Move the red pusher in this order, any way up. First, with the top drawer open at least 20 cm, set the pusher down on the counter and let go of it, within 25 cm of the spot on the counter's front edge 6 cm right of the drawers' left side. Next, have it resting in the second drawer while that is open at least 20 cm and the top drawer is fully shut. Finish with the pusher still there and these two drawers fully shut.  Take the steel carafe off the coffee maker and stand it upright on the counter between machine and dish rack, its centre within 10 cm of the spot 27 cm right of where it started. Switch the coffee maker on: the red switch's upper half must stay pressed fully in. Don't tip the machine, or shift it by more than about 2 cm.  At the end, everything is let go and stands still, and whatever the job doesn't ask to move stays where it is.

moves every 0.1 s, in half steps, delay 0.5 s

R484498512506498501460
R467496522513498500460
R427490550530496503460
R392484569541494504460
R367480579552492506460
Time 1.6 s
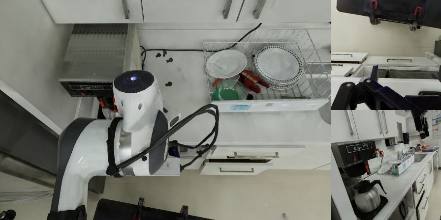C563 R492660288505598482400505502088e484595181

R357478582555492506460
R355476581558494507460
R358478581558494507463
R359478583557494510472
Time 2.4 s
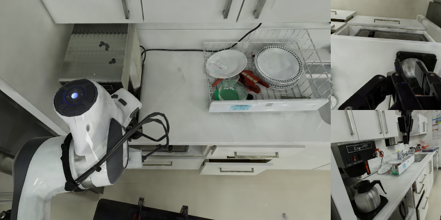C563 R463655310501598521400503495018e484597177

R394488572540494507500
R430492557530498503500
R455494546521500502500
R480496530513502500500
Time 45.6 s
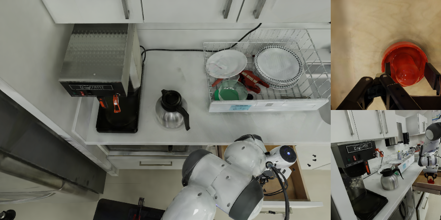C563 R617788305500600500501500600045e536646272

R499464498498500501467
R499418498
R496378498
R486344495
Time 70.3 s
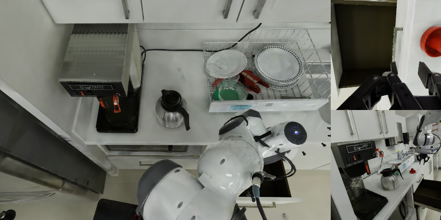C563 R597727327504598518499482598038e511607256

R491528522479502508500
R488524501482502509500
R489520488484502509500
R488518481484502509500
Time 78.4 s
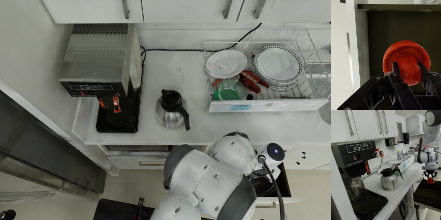C563 R597780302498600499501501600032e526630271

R527676520
R529668518
R527660520505500496490
R527636520505502496490
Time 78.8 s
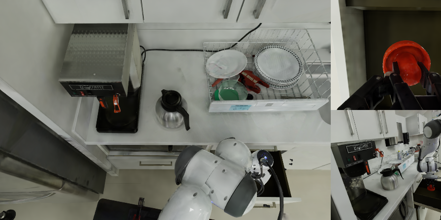C563 R597803301498600498501502600032e533648275

R527614520504502495490
R524582519504504495490
R522560519504502495490
R520540517505502496490
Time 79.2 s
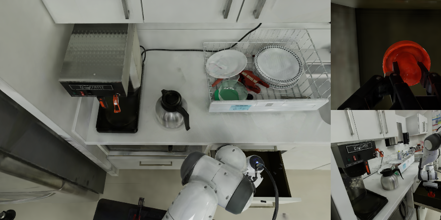C563 R597826301498600498500502600032e537668276

R519528516
R518518511
R514514509
R512512509
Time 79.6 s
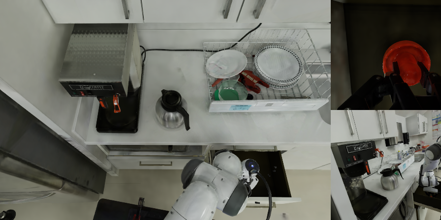C563 R598839302498600498500502600032e538681274

R510510507
R509510508
R506510505
R505508504
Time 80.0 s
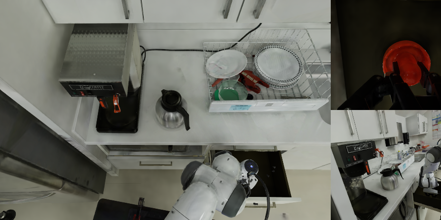C563 R600841303499600499500501600032e538685274

R504504502
hold
hold
hold
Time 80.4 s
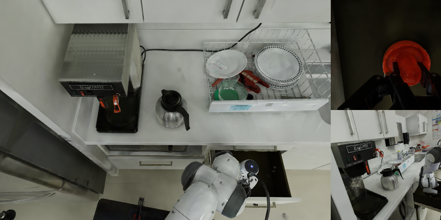C563 R600842303499600500501500600032e539686273

hold
hold
hold
hold
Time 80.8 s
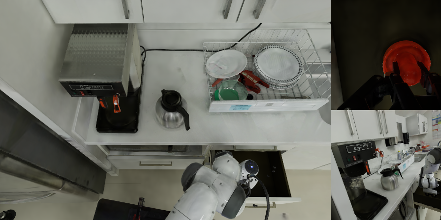C563 R601843304500600500501500600032e539687273

hold
hold
hold
R498498497500500500514
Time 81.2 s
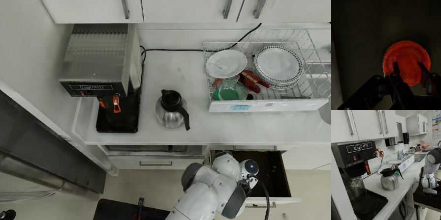C563 R601843304500600500501500600032e539687273

R498498497500500500513
R498452497499500498513
R498408497500500500508
R496364498
R490336497
R484322495
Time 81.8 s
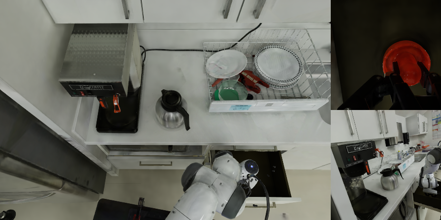C563 R601843304500600500501500600037e539686273

R475320486
R472334469501496504500
R471350452506496505500
R475382426518496504500
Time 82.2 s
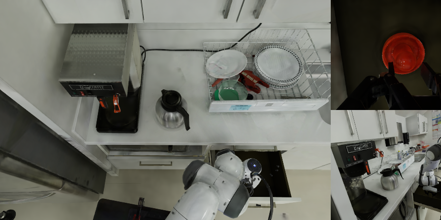C563 R604831305501600501503499600046e539676274

R483406410528498504500
R488432414531498502500
R496442411534498502500
R500446413538498501500
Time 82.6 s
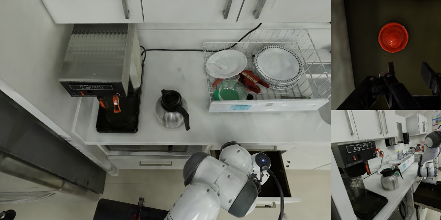C563 R605808305502600503502497600046e540656271

R497452422537498500500
R501458417539498498500
R501464412540498497500
R498474424535498496500
